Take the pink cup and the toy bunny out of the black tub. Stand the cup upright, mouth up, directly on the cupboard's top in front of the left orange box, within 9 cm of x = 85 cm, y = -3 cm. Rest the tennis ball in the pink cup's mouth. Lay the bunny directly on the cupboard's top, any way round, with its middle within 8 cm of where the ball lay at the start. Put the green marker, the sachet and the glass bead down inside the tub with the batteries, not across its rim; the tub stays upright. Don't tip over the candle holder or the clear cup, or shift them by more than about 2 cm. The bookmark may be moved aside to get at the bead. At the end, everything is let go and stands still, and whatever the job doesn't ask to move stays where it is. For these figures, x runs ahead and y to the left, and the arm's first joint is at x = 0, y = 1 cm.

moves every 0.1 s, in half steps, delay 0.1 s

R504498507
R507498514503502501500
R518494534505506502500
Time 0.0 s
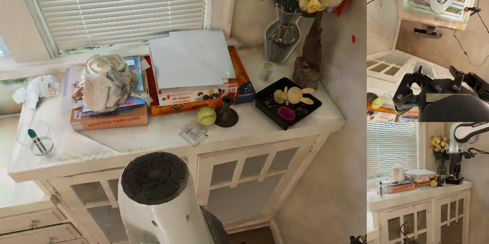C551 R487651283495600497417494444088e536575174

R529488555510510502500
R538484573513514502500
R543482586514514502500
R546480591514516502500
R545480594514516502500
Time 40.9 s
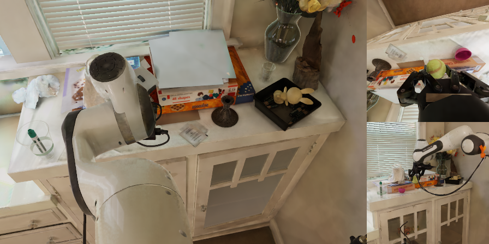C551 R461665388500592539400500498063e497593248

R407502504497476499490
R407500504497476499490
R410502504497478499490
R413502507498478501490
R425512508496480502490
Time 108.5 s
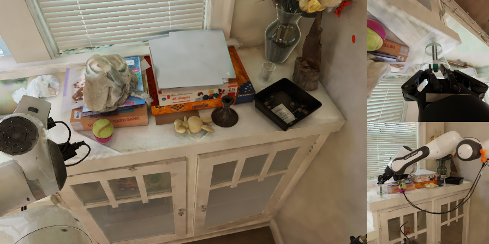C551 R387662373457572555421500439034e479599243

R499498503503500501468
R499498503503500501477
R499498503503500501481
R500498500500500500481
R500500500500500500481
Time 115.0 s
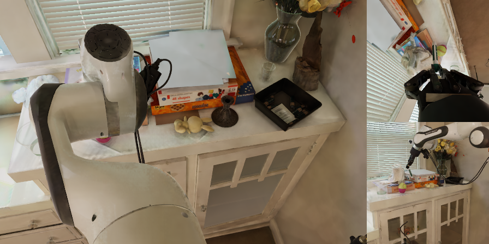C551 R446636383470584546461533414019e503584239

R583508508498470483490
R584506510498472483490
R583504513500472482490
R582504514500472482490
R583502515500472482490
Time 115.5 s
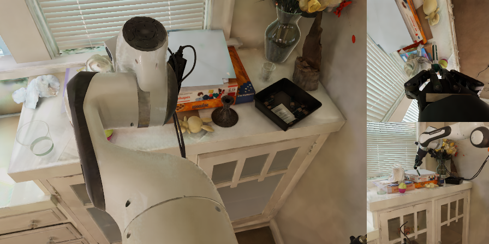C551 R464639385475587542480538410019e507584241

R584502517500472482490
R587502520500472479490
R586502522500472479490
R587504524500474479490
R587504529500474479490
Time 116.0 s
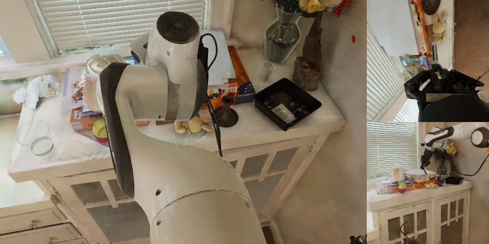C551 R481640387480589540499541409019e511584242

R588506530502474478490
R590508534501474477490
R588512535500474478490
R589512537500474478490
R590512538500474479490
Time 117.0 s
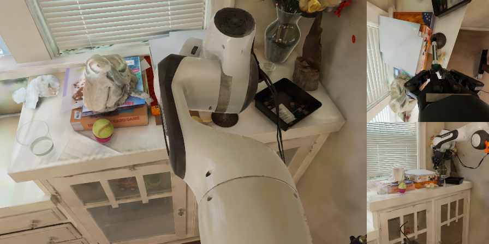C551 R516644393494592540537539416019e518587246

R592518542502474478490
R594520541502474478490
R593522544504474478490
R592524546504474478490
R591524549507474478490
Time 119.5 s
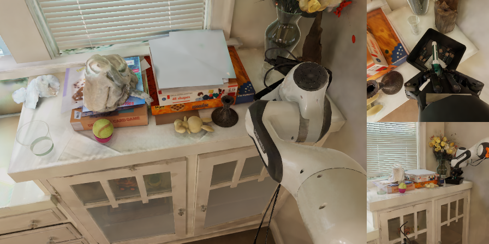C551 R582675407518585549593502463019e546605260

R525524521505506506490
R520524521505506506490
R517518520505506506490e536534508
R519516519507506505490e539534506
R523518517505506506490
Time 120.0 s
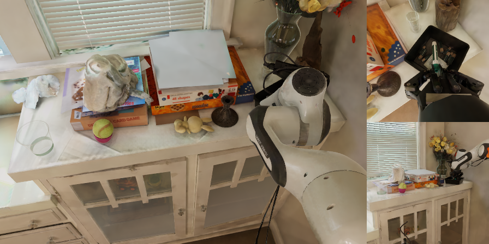C551 R582678407518585549593501464019e548607260

R528518515505508506490
R526516516505508506490
R521510518505506506490e526530507
R518506518505506506490e524528508
R522504516505506506490
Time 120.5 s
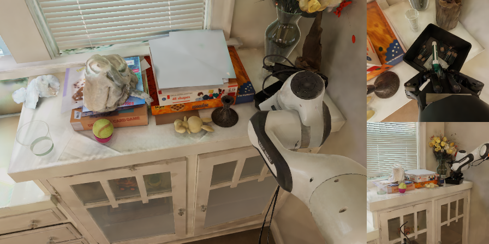C551 R582680407518585550593501464019e551608260

R525504514504508507490
R525504514504508507490
R523504513503506505490
R515502510502504504514
R505500506501502502513
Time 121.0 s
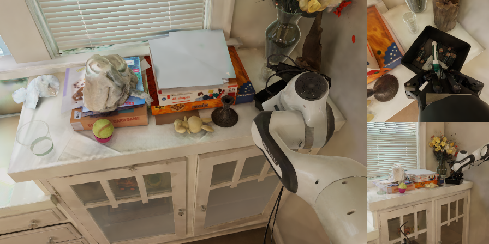C551 R585681409517584551592504462019e554610260

R499498503500500500513
R497498499500500500506
R498498496
R499500494
R499500494
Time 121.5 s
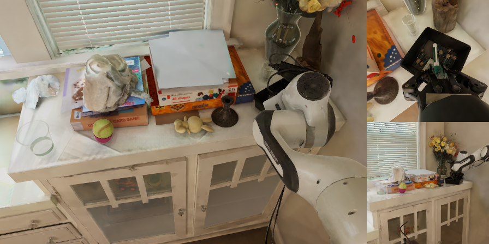C551 R585681410517584552592506461032e554612261

R499500494
R499500494
R499500494
R499500494
R499500494
R499500494
R499500494
R500500496
R500498496
R500498496
R502496495
R503498496
R503498496
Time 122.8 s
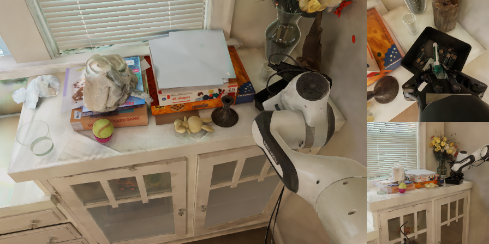C551 R585681410517584551592505461032e554611261

hold
hold
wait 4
R499494503
R499486503
R499466503
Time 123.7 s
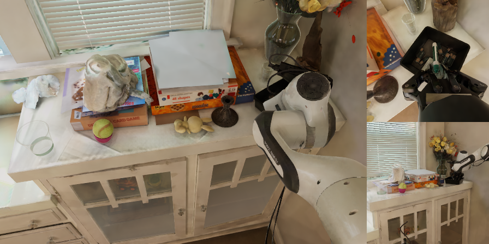C551 R585681409517584551592505461032e554611260

R499448503
R497422499e507486487
R493404495e509480482
R488398481499500503526
R488400468499500503526
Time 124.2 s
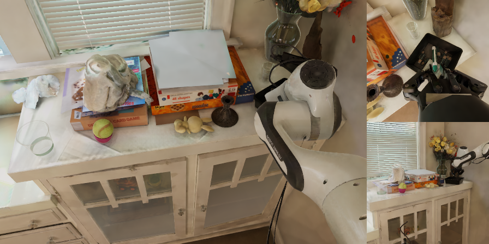C551 R584669408518584551592504461033e554607258

R486416460501500502540
R480432454499498503531
R479452455499498503532
R479462457497498504523e509462457
R482474466498498505518e514474466
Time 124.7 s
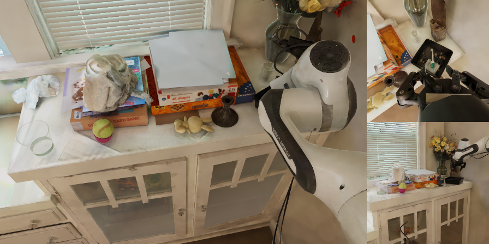C551 R583654402519584551592503461075e553598251

R488482477500500504509
R495490487
R497496495
R496496500
R497494504
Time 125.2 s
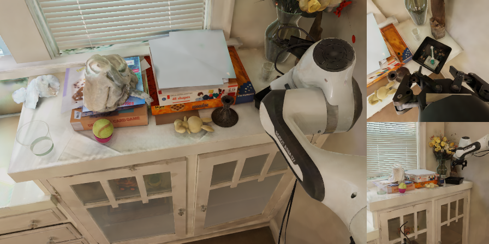C551 R581652398518585550592504460088e554595247

R497492504
R500492504
R500492504
R502496504
R500498504
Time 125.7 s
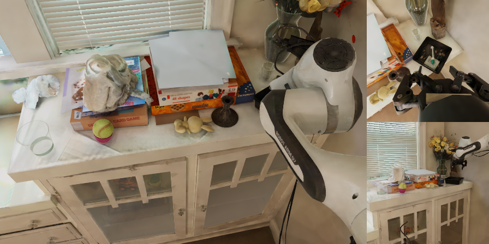C551 R581651398517585550592505460088e554595247

R500500504
R500500504
R500500504
R500502504
R500502504
R500502504
R500500504
R500502504
R500502504
R500500504
R500500504
R500500504
R500500504
R500500504
R500500504
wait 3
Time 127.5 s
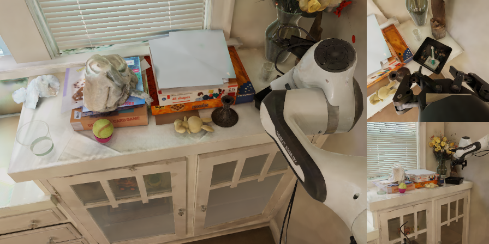C551 R581651398517584551592505461088e554595247

done
